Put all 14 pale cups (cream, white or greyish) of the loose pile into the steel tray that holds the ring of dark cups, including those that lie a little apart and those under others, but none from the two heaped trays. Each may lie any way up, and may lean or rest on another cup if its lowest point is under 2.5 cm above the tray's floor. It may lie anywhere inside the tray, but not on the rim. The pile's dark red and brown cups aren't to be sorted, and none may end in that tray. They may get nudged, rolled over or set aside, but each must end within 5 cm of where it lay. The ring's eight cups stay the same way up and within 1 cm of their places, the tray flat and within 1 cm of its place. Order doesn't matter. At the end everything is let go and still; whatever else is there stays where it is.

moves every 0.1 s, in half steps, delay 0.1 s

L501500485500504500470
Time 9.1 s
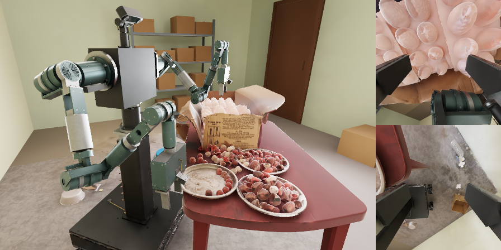C520 R487608389502600495464496407080e424593404 L557564585501600499463500407080e525569595

L503502469500508500470
L505502432502516499489
L504502402502524499500
L504502379504530500500
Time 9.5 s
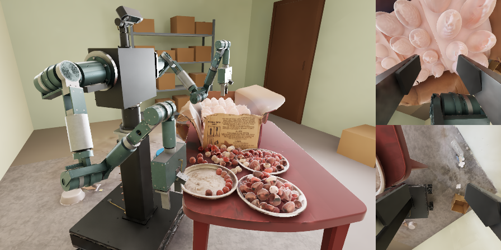C520 R487608389502600495464496407080e424593404 L558564572501600501452501412052e525566589

L507502369504532500500
L507500363504534500500e513456465
L507500363505534502500e519444472
L508500367505534502500
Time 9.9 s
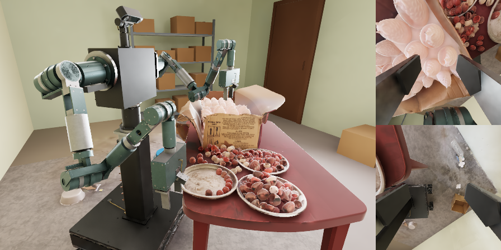C520 R487608389502600495464496407080e424593404 L559564546501600504433504426051e525559580

L508500367503532503500
L507504365505534502500
L506510368505536502500e507400457
L504554402503532503500e506444481
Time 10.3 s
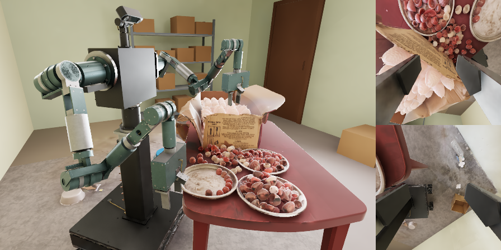C520 R487608389502600495464496407080e424593404 L561565516501600508416505446051e526545570

L507594438503528501500
L500620472501522504500
L498624494501518502500
L499608503501514502500e507546530
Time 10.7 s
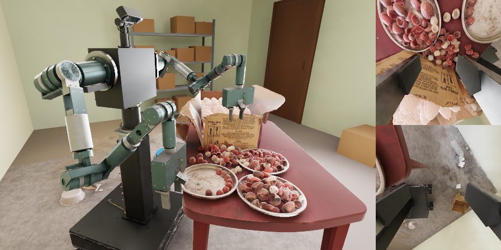C520 R487608389502600495464496407080e424593404 L561583503502600509406505465051e526541568

L497590503500510504500e510528528
L502560506
L499536503500502500500
L499518498
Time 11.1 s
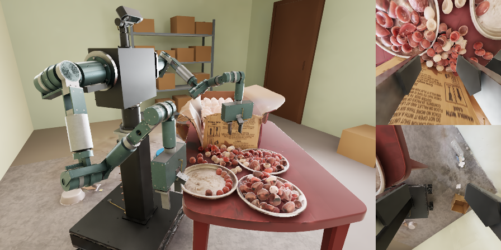C520 R487608389502600495464496407080e424593404 L562599504501600510404504471051e527548572

L497508499e507498508
Le507496508
hold
hold
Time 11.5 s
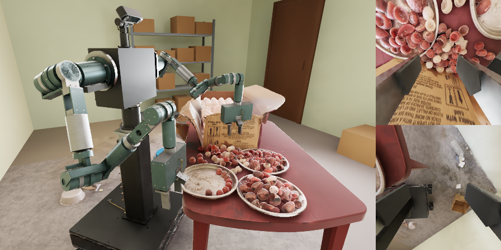C520 R487608389502600495464496407080e424593404 L561600504501600510404504473051e527548573

hold
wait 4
L500512511501500502487
L497524520501498502487
L494548543503494503495
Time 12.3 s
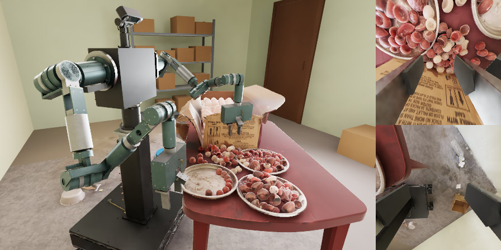C520 R487608389502600495464496407080e424593404 L561603506501600509404503472040e527551576

L493568562505492502500
L493572560507492502500e504546552
L493566550505494502500e501536542
L499544532
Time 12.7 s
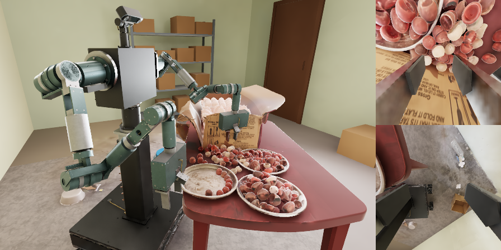C520 R487608389502600495464496407080e424593404 L560616517498599513406503467039e528559583

L497530516
L498514505
L498504501
hold
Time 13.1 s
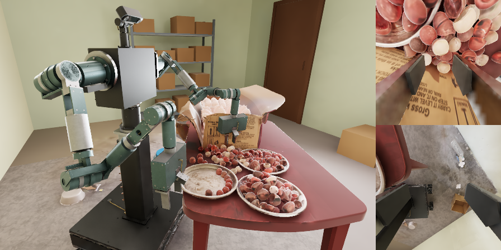C520 R487608389502600495464496407080e424593404 L560620520498599513406503466039e527562586

hold
L500510496
L499520492
L499528492
L499530492
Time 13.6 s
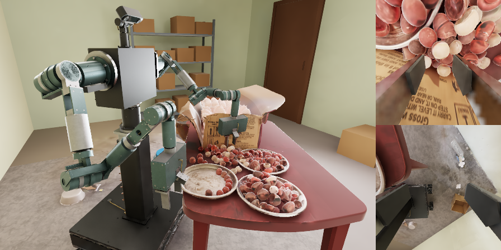C520 R487608389502600495464496407080e424593404 L560624518498599513406503466039e527563586

L497528497
L498524501
L500520504
L500516504
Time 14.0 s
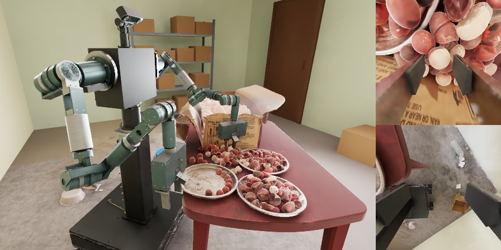C520 R487608389502600495464496407080e424593404 L560629518498599513406503466039e526564585

L499510503
hold
hold
hold
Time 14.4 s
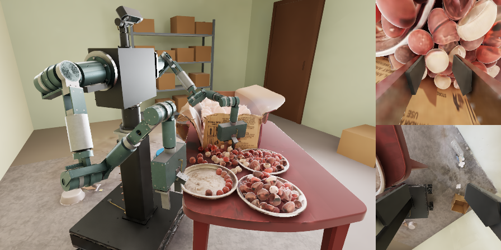C520 R487608389502600495464496407080e424593404 L559630518498599513406503466039e525565585

hold
L499498498502502499495
L500498500502500499495
L500500500501500502493
L500500500500500500493
L500498500500500500493
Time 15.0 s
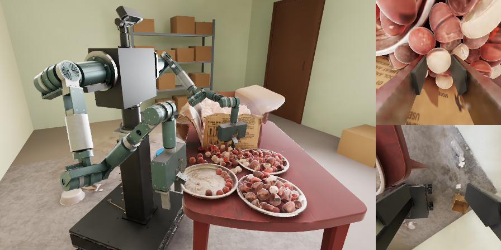C520 R487608389502600495464496407080e424593404 L560631519498599514406503466032e525565585

L500500500500500500493
L500500500500500500495
L500500500500500500507
hold
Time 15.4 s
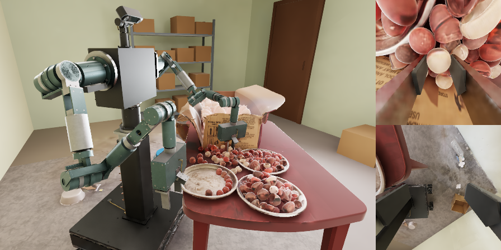C520 R487608389502600495464496407080e424593404 L560630518498599514406503466031e526564585

L501484497
L500470496
L493446481498504501500
L484428470496508501500
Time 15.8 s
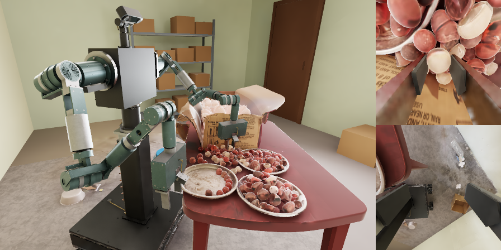C520 R487608389502600495464496407080e424593404 L559626518498599514406503467031e526563584

L457450435489520504500
L430480409485532506500
L414496400482536504500
L412500400481538505500
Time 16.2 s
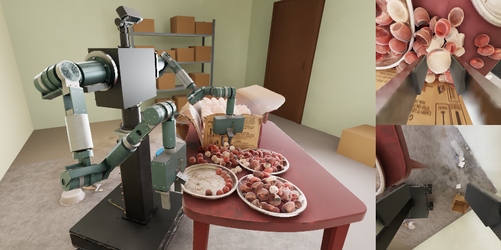C520 R487608389502600495464496407080e424593404 L547617500497600504401498487031e523560576

L409504399482538504500
L411506399482536503500
L431534423485528501500
L451560448489520500500
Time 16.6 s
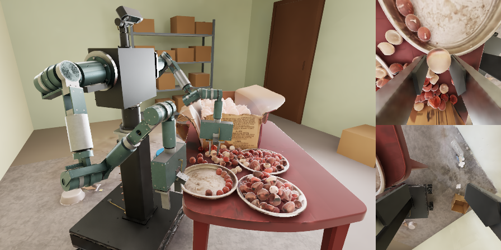C520 R487608389502600495464496407080e424593404 L530619481494600493401495511031e517561569

L475568477496510500500
L492566496e473528495
L499546503e477522496
L494528502
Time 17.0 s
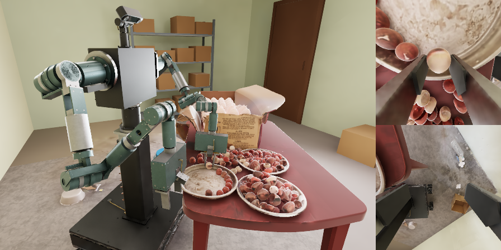C520 R487608389502600495464496407080e424593404 L526634478494599491402496518031e512566567

L497512499
hold
hold
hold
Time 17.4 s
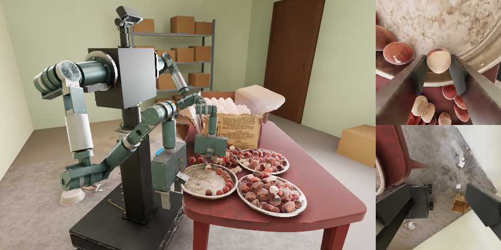C520 R487608389502600495464496407080e424593404 L526635477494599491402496518031e511567567

hold
L500500500500500500514
L500500500500500500508
L501486502
L503472503
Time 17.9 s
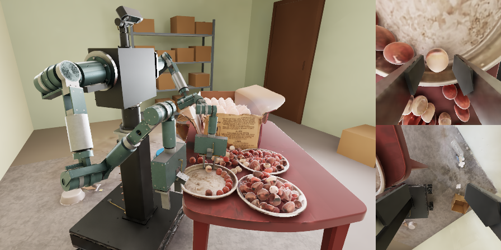C520 R487608389502600495464496407080e424593404 L526635477494599491402496518040e511567567

L510446511
L516422520502498499500
L547442551512496498500
L572472580518494497500
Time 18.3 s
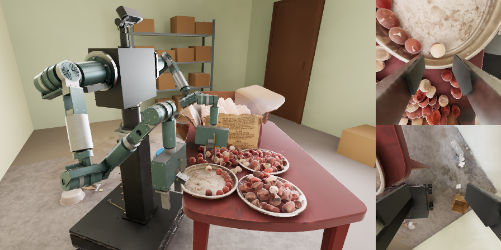C520 R487608389502600495464496407080e424593404 L530621482494600494402496517040e515564569

L583488593520494497500
L585496596522494496500
L585496596522492496500
L586496598520492497500
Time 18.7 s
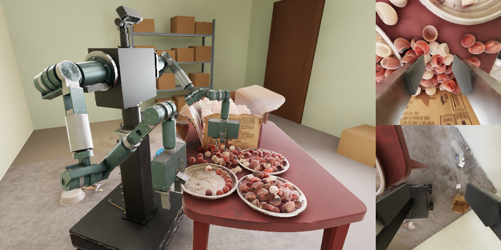C520 R487608389502600495464496407080e424593404 L545620500497600508401496513040e522560574

L580498594519494495500
L573498586519494495500
L558508570516494496500
L543518552509496497500
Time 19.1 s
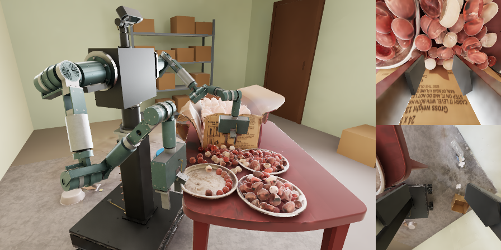C520 R487608389502600495464496407080e424593404 L563620521499597524400497507040e527557581

L520522531e496514508
L505522513e490518502
L497514503
hold
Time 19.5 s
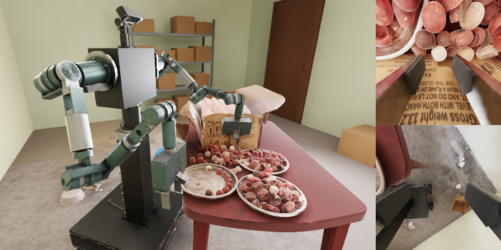C520 R487608389502600495464496407080e424593404 L566624526499596526400498506040e528559583

hold
hold
L499510503
L500522504
L500526504
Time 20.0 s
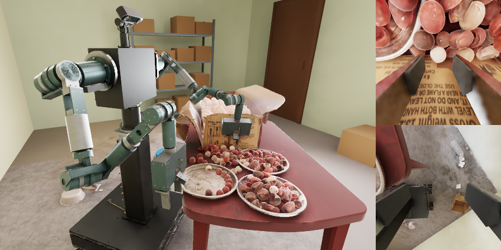C520 R487608389502600495464496407080e424593404 L566626526499597526400498506040e527559583

L498528507
L498526507
L500524506
L500520506
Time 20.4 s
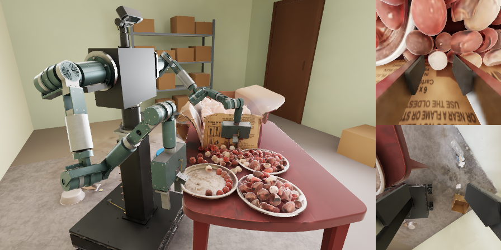C520 R487608389502600495464496407080e424593404 L566631527500597526400498506040e526562584

L498516505
L499508503e492508495
Le493506494
hold
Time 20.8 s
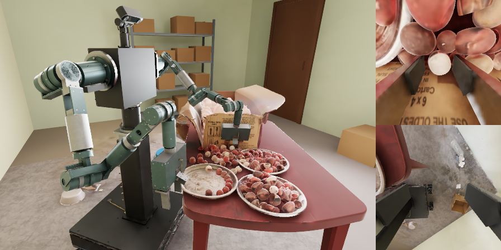C520 R487608389502600495464496407080e424593404 L566634528500597526400498506040e526563584

hold
hold
L500500500500500500495
L500500500500500500495
L500500500501500502493
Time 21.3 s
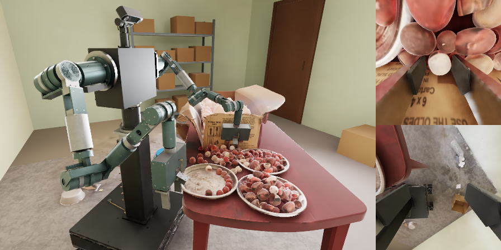C520 R487608389502600495464496407080e424593404 L566634528500597526400498506036e526563584

L500500500501500502493
L500500500500500500493
L500500500500500500493
L499500498500500500493
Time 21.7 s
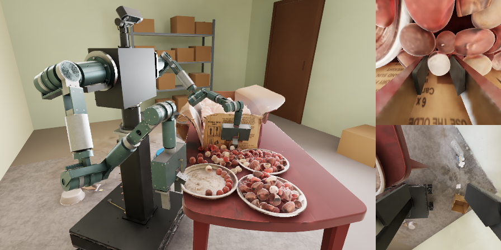C520 R487608389502600495464496407080e424593404 L566634528499597526400498506030e525563583

L500500500500500500495
L501486497500500500507
L501470491
L501446485
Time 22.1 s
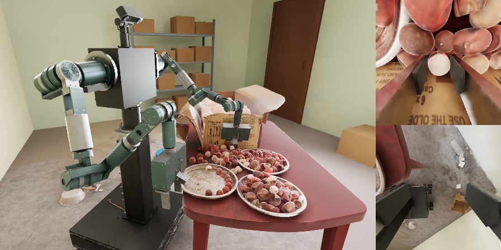C520 R487608389502600495464496407080e424593404 L566632528499597526400497506030e526562583

L501426480
L477436455494500502500
L452450433489498504500
L426474416482498509500
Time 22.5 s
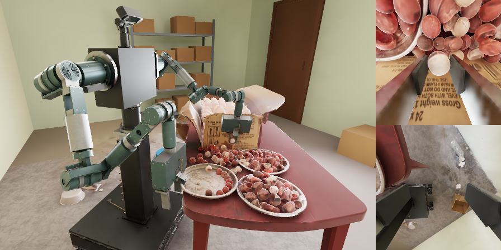C520 R487608389502600495464496407080e424593404 L562619521498597524400496505030e526558579

L413496411478500510500
L406504407478500510500
L406502409480498510500e476510475
L406502409481498511500e479506478
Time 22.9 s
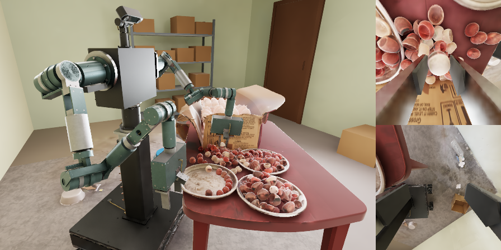C520 R487608389502600495464496407080e424593404 L541618499489599507401489505030e519562572

L407502411480500510500
L405504410478500510500
L408508413481500511500
L431536434486500507500e482508485
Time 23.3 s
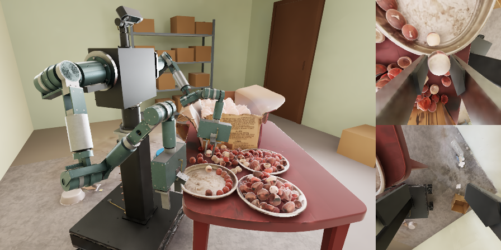C520 R487608389502600495464496407080e424593404 L521619479481598491402482507030e514564567

L457562458491500503500
L479568484
L494562500
L499544503
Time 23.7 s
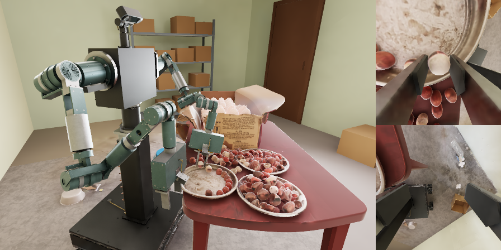C520 R487608389502600495464496407080e424593404 L516631473480597486402481508030e511566566

L498528501
L500512500
hold
hold
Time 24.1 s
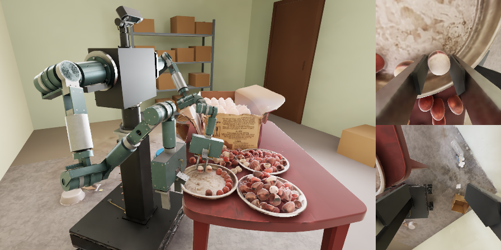C520 R487608389502600495464496407080e424593404 L516635474480597487402480507030e510567566

hold
L500500500500500500514
L500500500500500500509
L501488502
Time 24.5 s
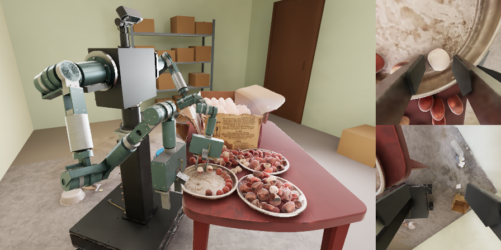C520 R487608389502600495464496407080e424593404 L516635474480597487402480507040e510567566

L506474504
L515448512
L525426521504500499500
L547446553515500494500
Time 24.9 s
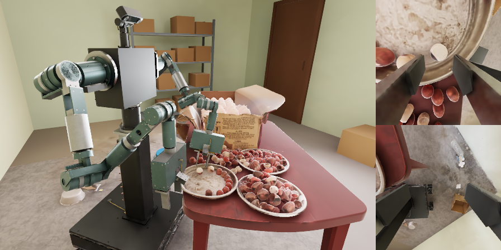C520 R487608389502600495464496407080e424593404 L518625476480597488402481508040e513565568

L566470580523500492500
L575486594526502490500
L577492597528502490500
L577496599530502489500
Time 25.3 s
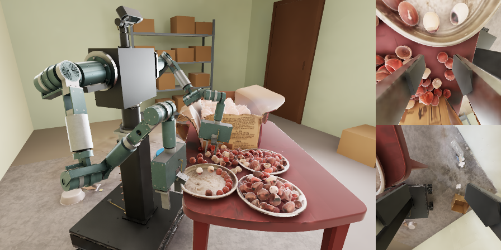C520 R487608389502600495464496407080e424593404 L533620495486599507401486506040e520560571

L578496601531502491500
L571496593529502491500
L567498588526502490500e509500514
L552504572521500492500e500512513
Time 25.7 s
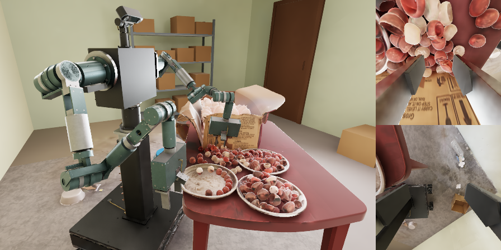C520 R487608389502600495464496407080e424593404 L547620514493596527401491505040e525556575

L534514556514500497500
L517516534508500497500
L506518517
L500510506
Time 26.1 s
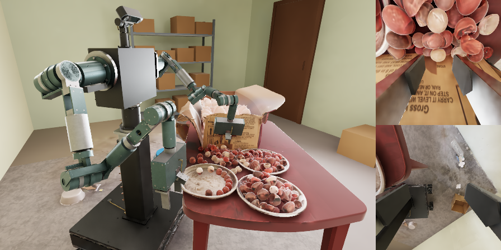C520 R487608389502600495464496407080e424593404 L554623525496593536400494504040e525558577

Le493508498
Le492508496
hold
hold
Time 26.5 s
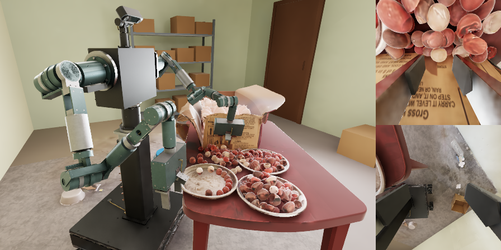C520 R487608389502600495464496407080e424593404 L554623525496593536400494504040e524560578

hold
L500510504
L499520509
L496526512
L497528514
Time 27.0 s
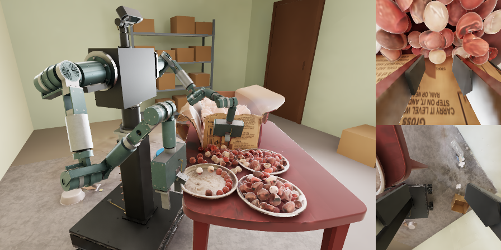C520 R487608389502600495464496407080e424593404 L553625526496593536400494504040e524561578

L498528511
L499524509e485522501
L498518507e485520499
L495516504
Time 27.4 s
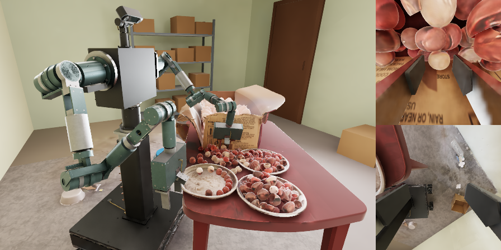C520 R487608389502600495464496407080e424593404 L553632529496593536400495504040e523565580

L499508503
hold
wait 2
L500500500500502500495
L501500502500502500495
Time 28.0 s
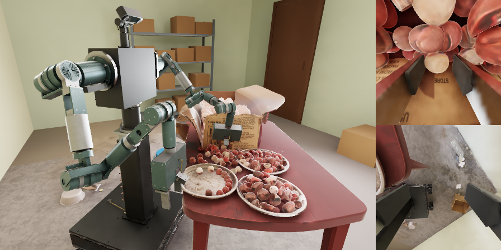C520 R487608389502600495464496407080e424593404 L553632529496593536400494505037e522566581

L500500500500500500493
L500500500500500500493
L500500500500500500493
L500500500500500500495
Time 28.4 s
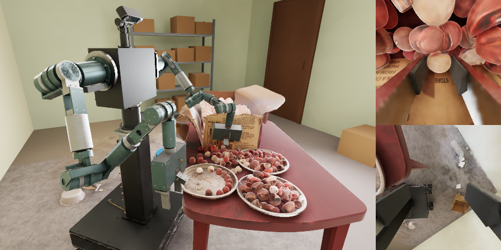C520 R487608389502600495464496407080e424593404 L553632529496593536400494505032e522566581

L500500500500500500495
L500500500500500500507
L500486496
L500472489
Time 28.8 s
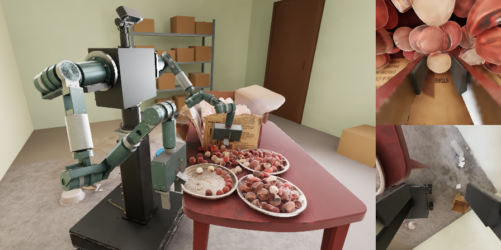C520 R487608389502600495464496407080e424593404 L553632529496593536400494505032e522565580

L503448480
L503426467
L476438441490490502500
L447462421481480505500
